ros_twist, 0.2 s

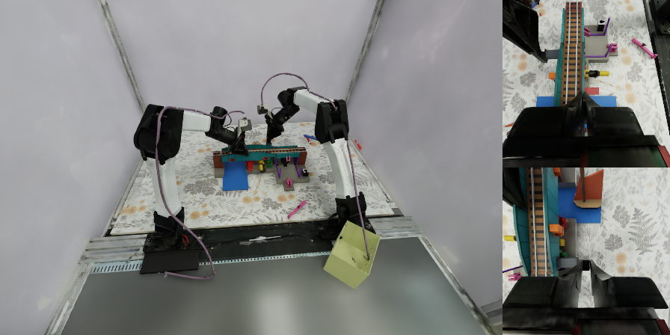R 459 -79 111, -1 71 -70, 100 2 -1, 15. L 338 31 122, 1 -86 -50, -100 0 -2, 5. Camera -381 67 707, 73 -6 -69, -8 -100 0

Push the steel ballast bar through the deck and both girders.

right_twist: {linear: {x: -0.004, y: 0.002, z: 0.000}, angular: {x: 0.00, y: 0.00, z: 0.00}}
right_gripper: {position: 0.000}
left_twist: {linear: {x: 0.002, y: -0.002, z: -0.009}, angular: {x: 0.01, y: -0.03, z: -0.02}}
left_gripper: {position: 0.000}
